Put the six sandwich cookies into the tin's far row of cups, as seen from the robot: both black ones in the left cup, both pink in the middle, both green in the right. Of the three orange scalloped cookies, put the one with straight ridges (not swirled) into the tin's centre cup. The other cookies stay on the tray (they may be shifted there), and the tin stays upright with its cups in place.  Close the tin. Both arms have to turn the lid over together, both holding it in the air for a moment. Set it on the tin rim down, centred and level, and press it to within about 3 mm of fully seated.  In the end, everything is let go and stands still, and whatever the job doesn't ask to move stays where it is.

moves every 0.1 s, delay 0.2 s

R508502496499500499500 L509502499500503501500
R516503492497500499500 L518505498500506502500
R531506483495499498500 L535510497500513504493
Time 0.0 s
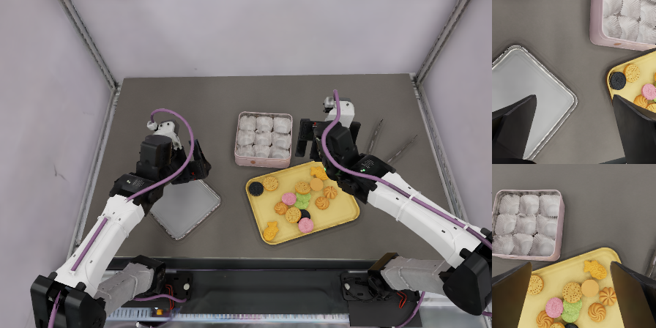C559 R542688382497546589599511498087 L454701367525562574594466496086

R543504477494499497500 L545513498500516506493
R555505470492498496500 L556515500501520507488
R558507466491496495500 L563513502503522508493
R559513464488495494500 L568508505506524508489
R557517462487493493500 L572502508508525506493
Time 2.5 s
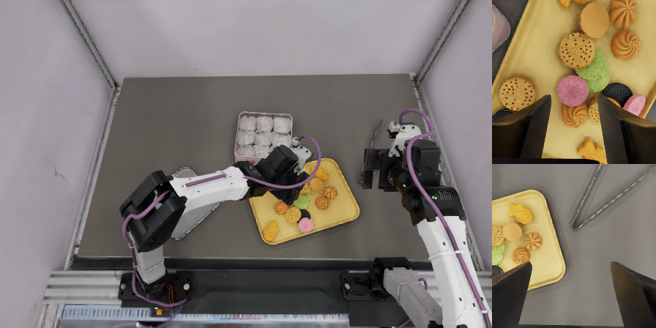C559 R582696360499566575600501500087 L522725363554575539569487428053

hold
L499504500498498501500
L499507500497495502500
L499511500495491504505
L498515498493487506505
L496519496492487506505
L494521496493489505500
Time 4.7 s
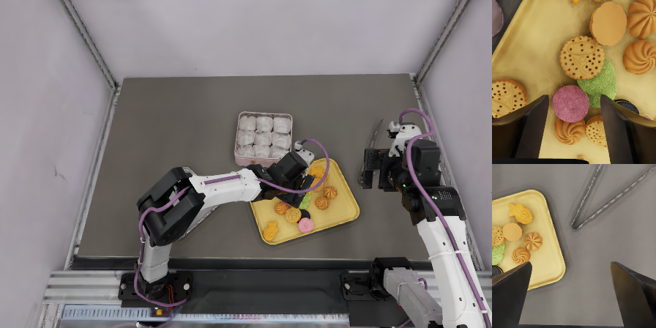C559 R582696360499566575600501500087 L524734363545579542578488438059

L499502500
hold
hold
L500500500
L500501500
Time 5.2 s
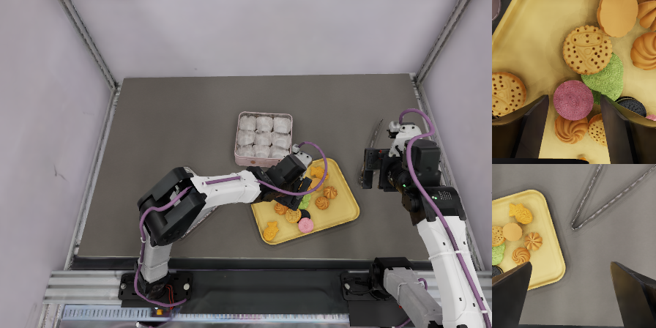C559 R582696360499566575600501500087 L523737362543580541579488440059

L500500500500500500460
L500501500500500500460
L500500500500500500460
L500500500500500500460
L500500500500500500460
L500500500500500500460
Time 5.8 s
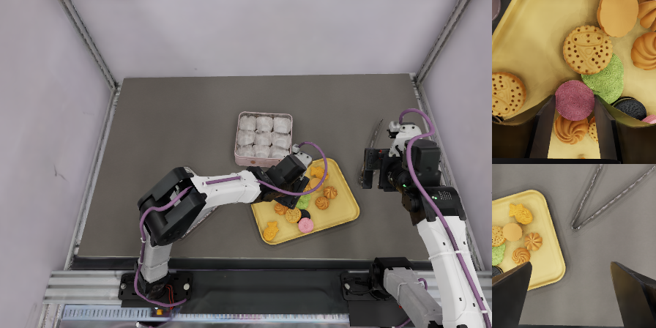C559 R582696360499566575600501500087 L523737362543580541579488440043

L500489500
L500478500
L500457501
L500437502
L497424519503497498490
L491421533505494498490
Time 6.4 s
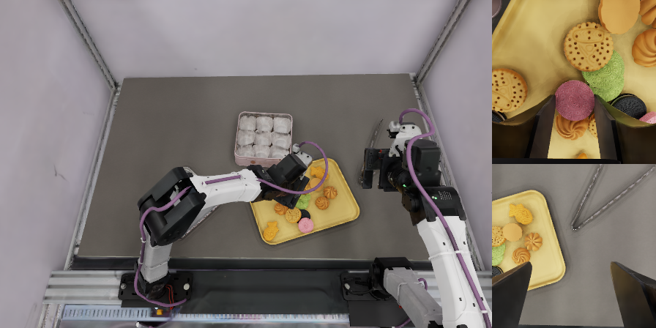C559 R582696360499566575600501500087 L522735362541582539579489440043

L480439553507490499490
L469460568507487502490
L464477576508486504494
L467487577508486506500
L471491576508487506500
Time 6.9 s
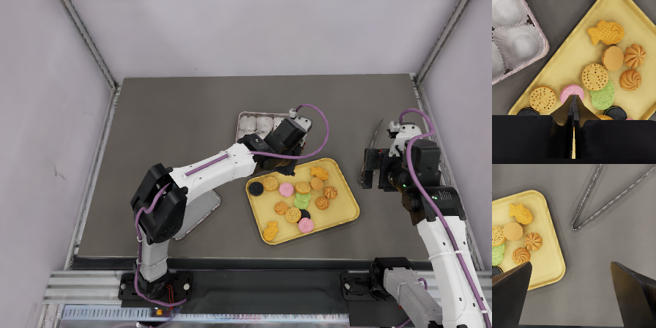C559 R582696360499566575600501500087 L521712378541576550585488448000

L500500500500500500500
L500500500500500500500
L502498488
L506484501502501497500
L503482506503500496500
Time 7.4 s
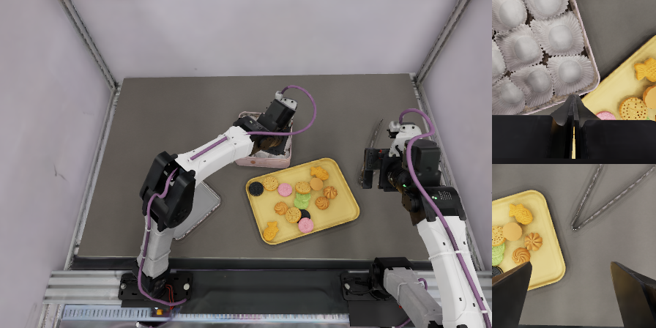C559 R582696360499566575600501500087 L514716392531578555590494457000

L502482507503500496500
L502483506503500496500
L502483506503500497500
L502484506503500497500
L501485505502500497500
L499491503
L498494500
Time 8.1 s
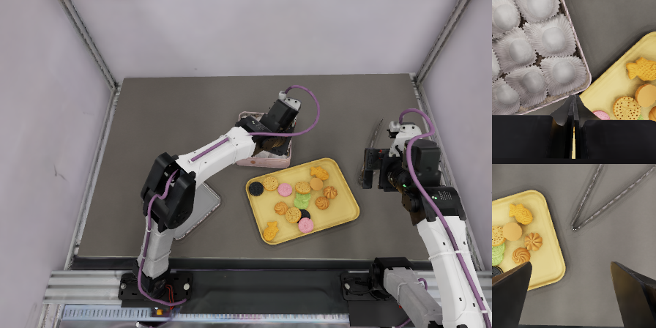C559 R582696360499566575600501500087 L516714393533576556590493456000

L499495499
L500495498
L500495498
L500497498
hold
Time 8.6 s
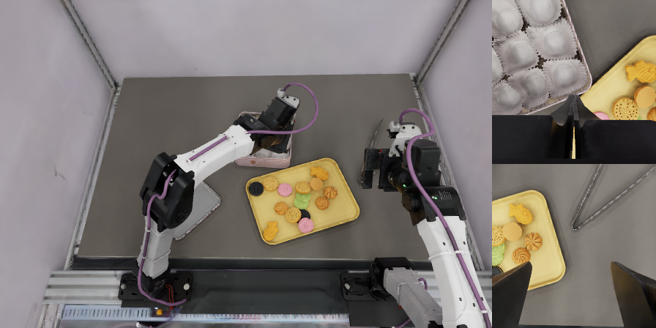C559 R582696360499566575600501500087 L516713393534576556590492457000

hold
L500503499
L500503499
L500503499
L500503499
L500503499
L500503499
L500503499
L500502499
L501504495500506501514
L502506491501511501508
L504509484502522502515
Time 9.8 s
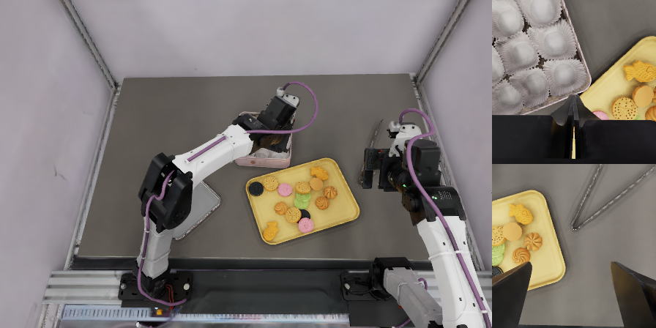C559 R582696360499566575600501500087 L516712393534575556590492456000

L505511478503531502506
L509508476505539501519
L511506475506543500513
L512506476506545499521
L511508475506546499513
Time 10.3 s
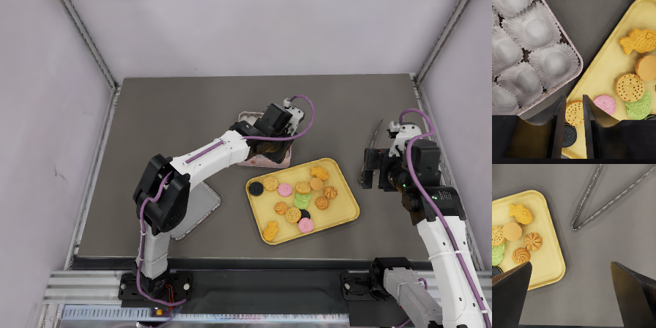C559 R582696360499566575600501500087 L516716387545578544575495434023

L509510476506547499520
L507511476505547500512
L506515473505542500515
L504522469503537501508
L504529469501525501505
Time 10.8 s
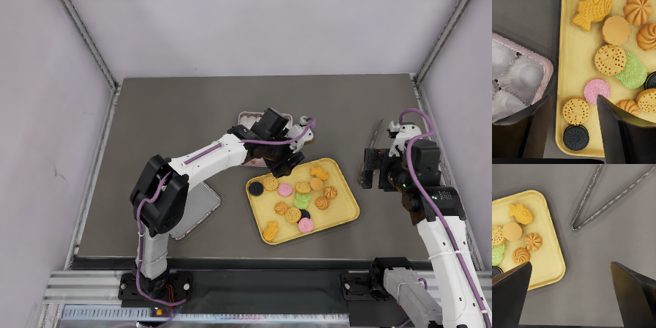C559 R582696360499566575600501500087 L520718379562576520532500405052

L503534468498517501500
L503527476498510500500
L506514485499507498500
L507505493500504497500
L506503496500503497500
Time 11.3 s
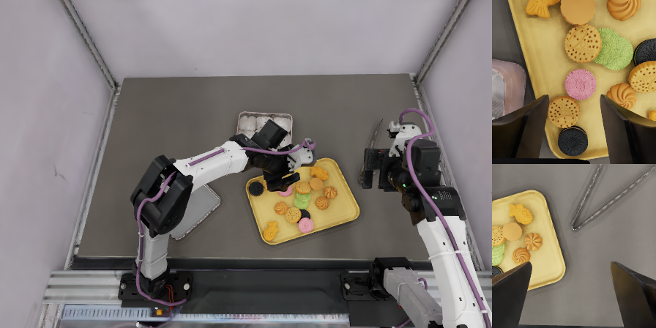C559 R582696360499566575600501500087 L520726372563578506509501400058

L504504495499503498500
L503505494499503498500
L502505494
L501504495
L502501497
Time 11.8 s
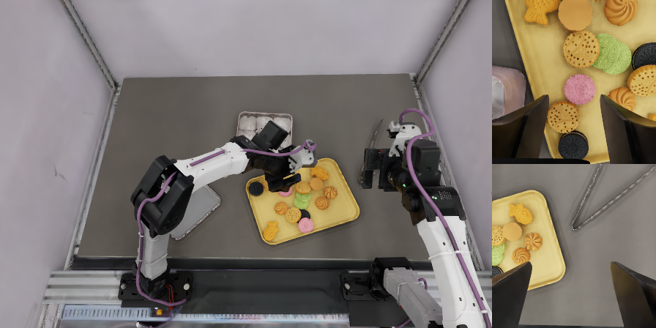C559 R582696360499566575600501500087 L521726371565576506507501400058

hold
hold
hold
hold
hold
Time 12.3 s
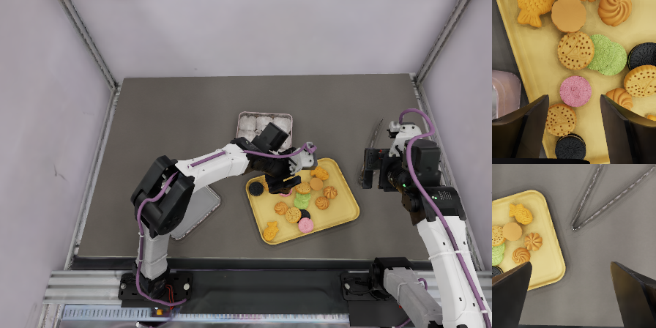C559 R582696360499566575600501500087 L522727370566575504505501400058

L500508500500500501495
L500516499500500501495
L500515499
L499520499
L500520501
L500522501
L500523501
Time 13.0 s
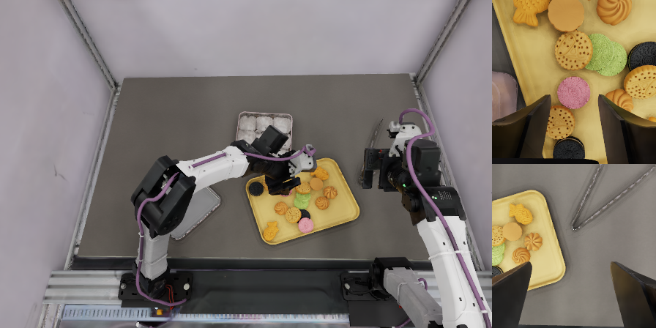C559 R582696360499566575600501500087 L522729370566575504505501400054

L499521501
L500520501
L499519500
L499520500
L498520500
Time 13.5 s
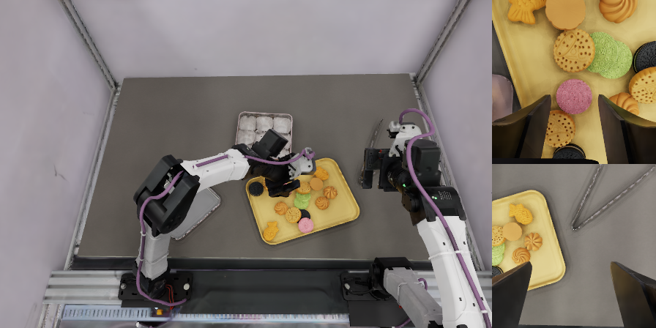C559 R582696360499566575600501500087 L522733370566575504505502400054

L499517500
L499514500
L498512500
L498512499
L498512499498499502500
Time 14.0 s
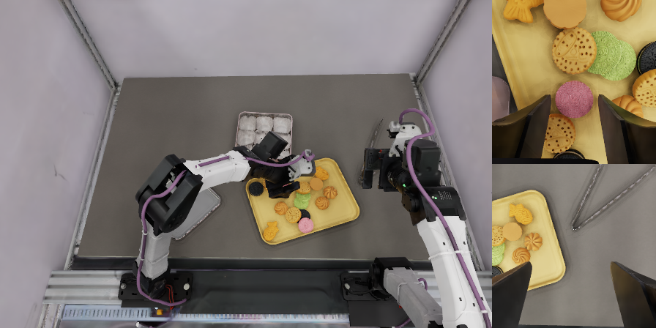C559 R582696360499566575600501500087 L523735370566575505505502400054

L498511499498499502500
L498508499
L499503500
L498502500
L498502500
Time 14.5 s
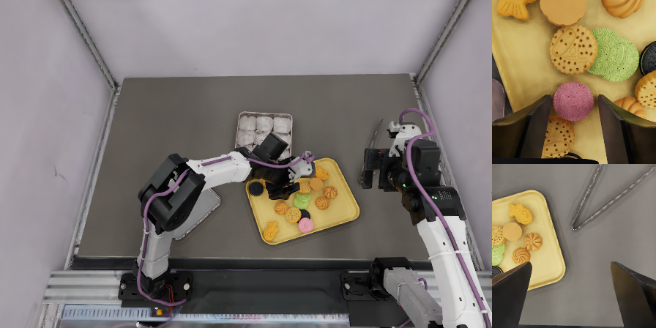C559 R582696360499566575600501500087 L522737370566575504505501400054

L498502500
L498502500
L498502500
L499502500
L499502500
L498502500
L499502500
L499502500500499501460
L499502500500500501460
L498502500500500501460
L498502500500500501460
L498502500500500501460
L499490500
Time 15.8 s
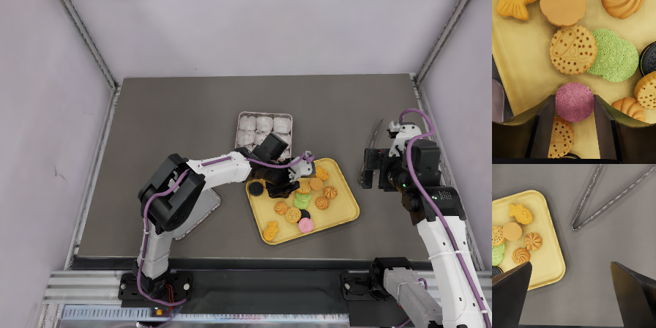C559 R582696360499566575600501500087 L523737370566575504505500400043

L499478500
L498456502
L498434504
L497421525502492497490
L494416543505485494490
L484429563505476493490
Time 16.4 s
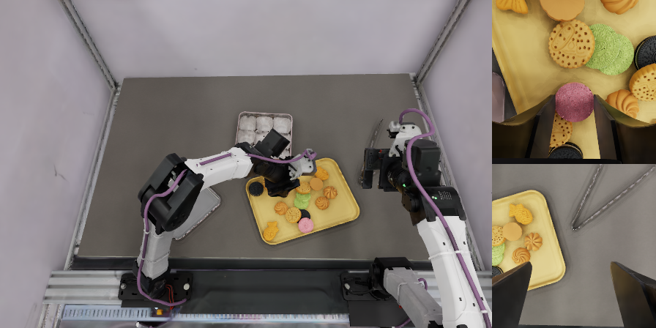C559 R582696360499566575600501500087 L522733370562578502506498400043

L476444578504469493490
L474456584503466493490
L476467585502466493490
L478476583501465494490
L477477583502464493490
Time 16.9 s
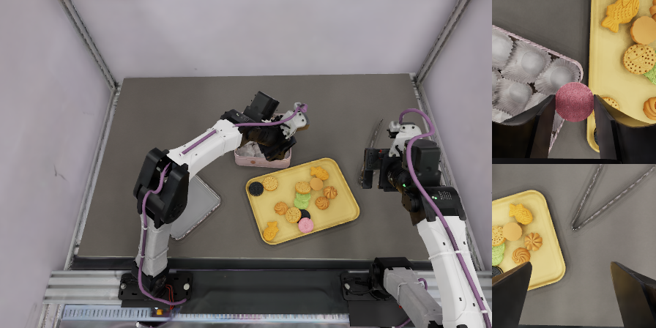C559 R582696360499566575600501500087 L516715394562574525535503406043

L479487576503471494490
L481497568503478494490
L485504548503487495490
L490506533503492496490
L496493520504496496490
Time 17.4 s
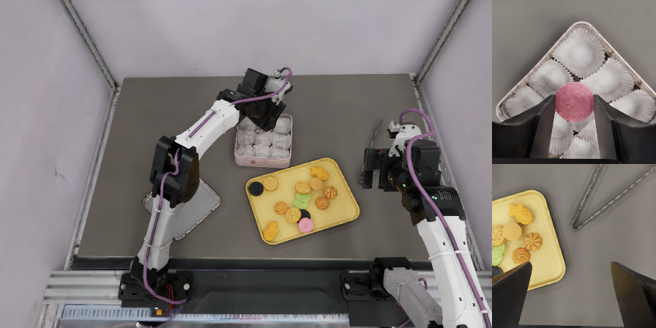C559 R582696360499566575600501500087 L507719422551573546566502425043

L503479516506498494490
L504472515507499494490
L504470515508499494490
L504470515508499494490
L504470515508499494490
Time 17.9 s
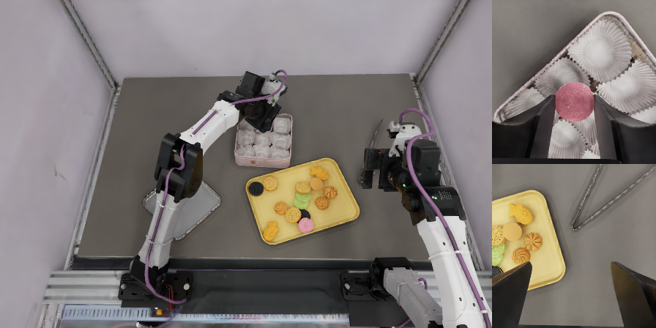C559 R582696360499566575600501500087 L505726425547576545569500428043

L503472513507499494490
L502477509505500496490
L500484504503500497490
L501488500
L502492498
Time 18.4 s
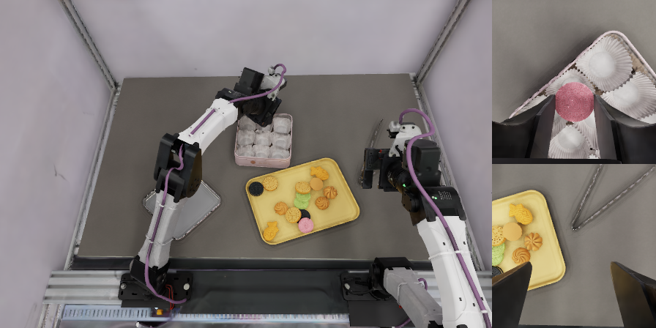C559 R582696360499566575600501500087 L505722428549571550570502429043

L502493497
L501493497
L501493498
L500494498
L500498498
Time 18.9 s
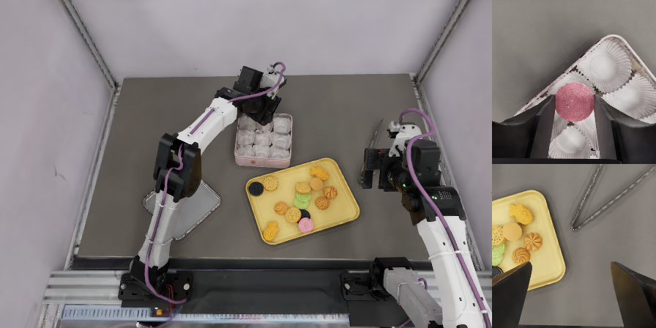C559 R582696360499566575600501500087 L506720429551570550570501428043

L500502498
L500506498
L500506498
L500506498
L500506498
L500506498
L499506498
L499506498
L500505498
L500503499
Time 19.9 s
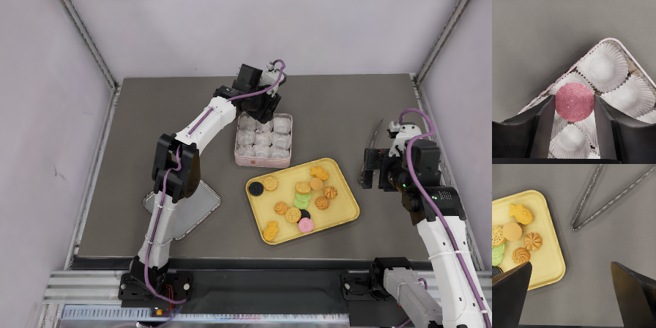C559 R582696360499566575600501500087 L506718429551569551570501428043

hold
hold
L500510500
L500516501
L500519502
L501514504
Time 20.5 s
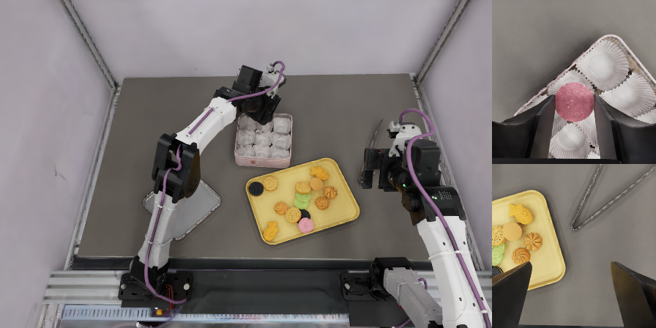C559 R582696360499566575600501500087 L505720428551570550570501428043

L502511506
L502510506
L502510506
L502511506
L501512505
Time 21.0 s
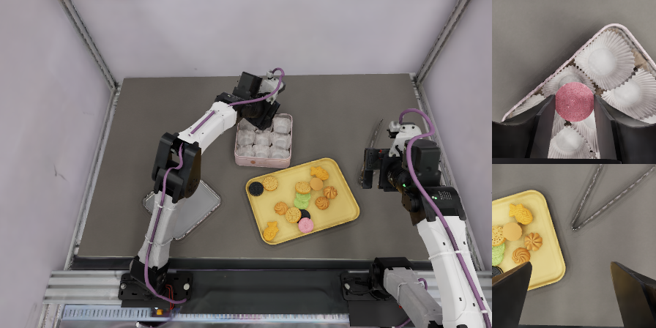C559 R582696360499566575600501500087 L505725427550571549570500428043

L501513505
L501511504
L501507505
L501506505
L501507504
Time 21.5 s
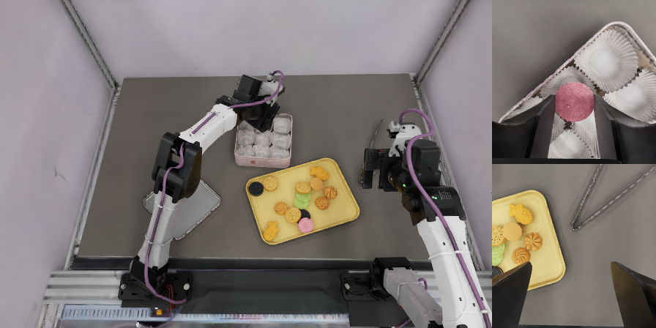C559 R582696360499566575600501500087 L505727427551570550570501428043

L501507504
L501507504
L500507503
L500508502
L499508501
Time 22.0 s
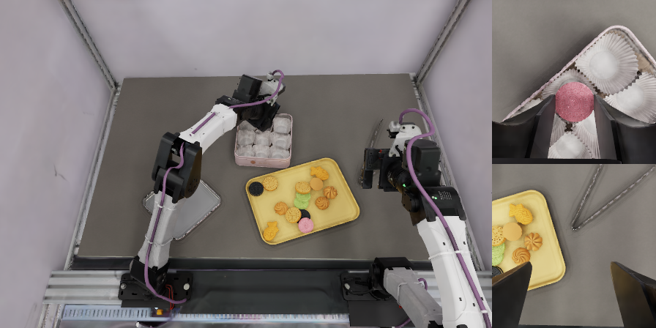C559 R582696360499566575600501500087 L505727428551569551570501428043

L499508500
L499505500
hold
hold
hold
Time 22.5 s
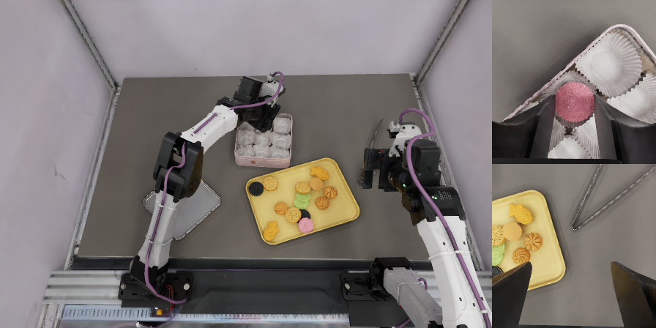C559 R582696360499566575600501500087 L505729428551570550570501428043

hold
R509500499500503500500 L499499500500500500514
R518499499500507500500 L499499500500500500508
R529499497500512500500 L499489497500500500507
R533498496500514500500 L499478495
R529498496500512500500 L499460493
R523498497500510500500 L500441492
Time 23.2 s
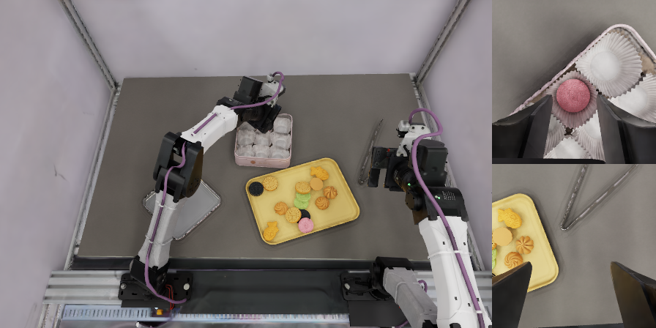C559 R588696360507566575600501490087 L505729428551570550570501428050

R512498498500505500500 L510436476498494501500
R505498499 L519440458495489503500
R501498500 L524462436489483506500
R501498500 L532477422486481507500
R501498500 L530486420486477507505
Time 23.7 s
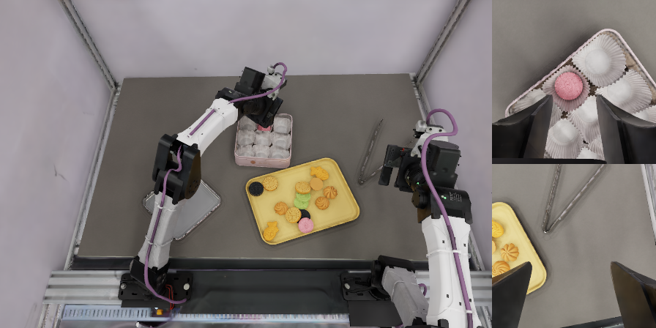C559 R595696359515566573598501479087 L507719423546573550573500432050

R501498500 L522491423486474508505
R500498500 L515494426486472509506
R499498500 L513495428486471510500
R499497500 L513494430487470510500
R499497500 L516499432487470510500
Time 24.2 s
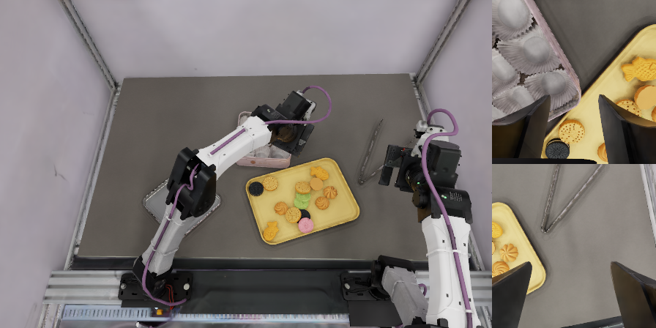C559 R595697359516566573598501479087 L524720393531586541585495447055

R499498500 L512517436488475511500
L506530439489480511500
L496530455493486510500
L494523469497490508500
L492511486500492505500
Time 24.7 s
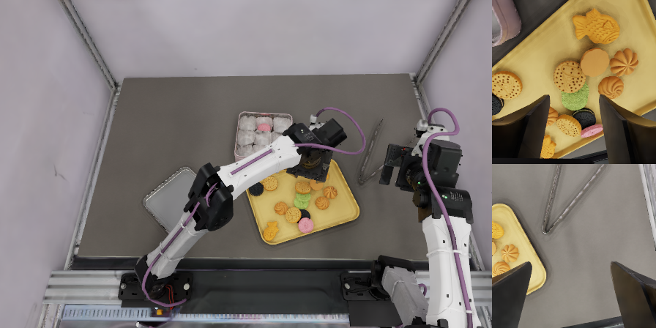C559 R595696359515566574598501479087 L535722368516593534595495469056

L494500497503494503500
L496495501504496502500
L496493501504497502500
L495493500503498502500
L494493500503498503500
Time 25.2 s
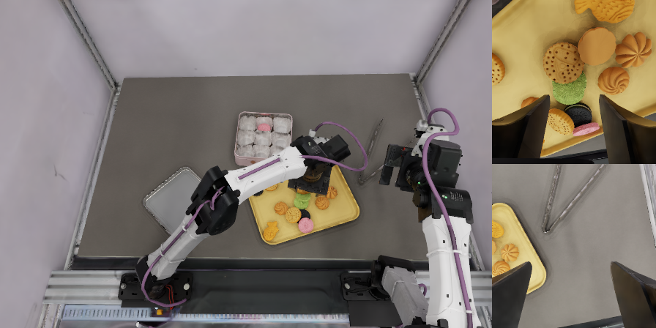C559 R595696359515566573598501479087 L534728363511594531597498474056

L494493500502498502500
L495494499
L496494499
L497494498
L498494498
